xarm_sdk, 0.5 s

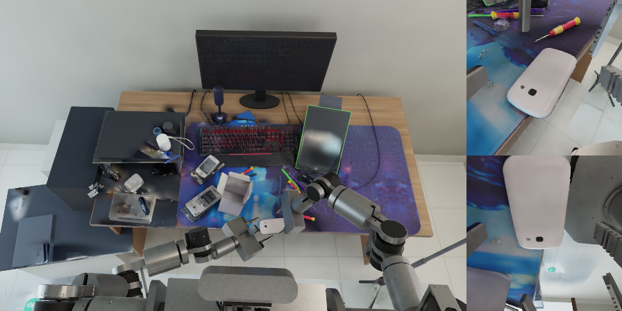R 406 -137 67, -3 29 -96, -99 -13 -1, 78. L 374 -70 78, 52 -70 -49, -80 -60 0, 78. Camera -44 12 1402, 48 3 -87, 4 -100 -1
right.set_servo_cartesian([406.3, -137.4, 67.1, -179.5, 16.7, -82.5])
right.set_gripper_position(850)
left.set_servo_cartesian([374.3, -69.9, 77.8, 179.6, -60.9, -53.1])
left.set_gripper_position(850)

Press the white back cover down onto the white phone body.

right.set_servo_cartesian([409.4, -139.8, 73.9, -179.3, 16.3, -82.6])
right.set_gripper_position(846)
left.set_servo_cartesian([372.7, -70.1, 79.8, 179.8, -60.7, -53.4])
left.set_gripper_position(845)
